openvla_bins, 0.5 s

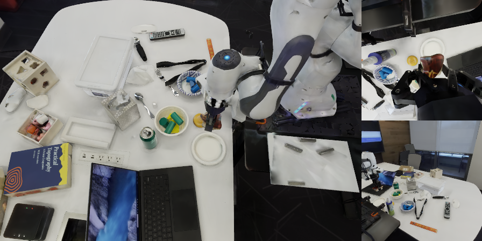R 115 2 902, 0 46 89, -27 85 -45, 68. Camera 994, 0 -45 -89

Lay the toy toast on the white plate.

129 160 148 128 126 125 80
